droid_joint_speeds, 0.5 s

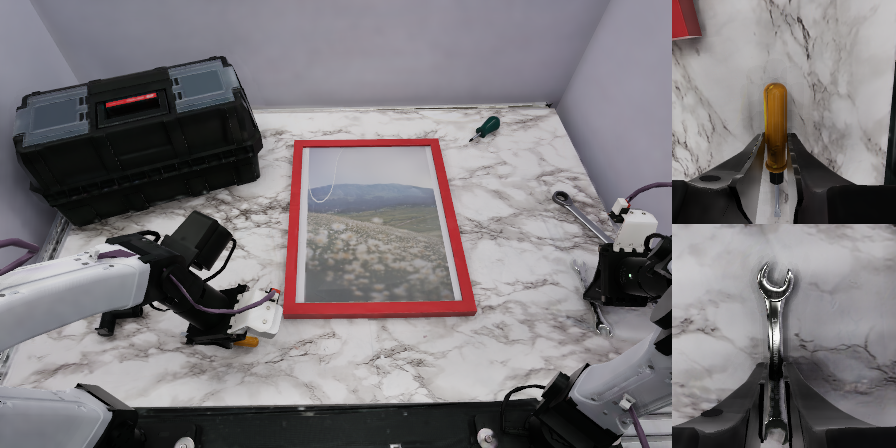R joints -47 87 37 -16 -26 -38, 232 -468 19, 56 4 -83, -3 -100 -7, 10. L joints -30 76 35 -37 27 67, 162 163 33, -8 -48 -88, -99 16 0, 17. Camera -115 0 707, 60 -1 -80, -3 -100 -1

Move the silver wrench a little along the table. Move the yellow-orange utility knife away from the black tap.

[0.00, 0.00, 0.00, 0.00, 0.00, 0.00, 1.00, 0.00, -0.01, -0.01, 0.00, 0.00, 0.00, 1.00]
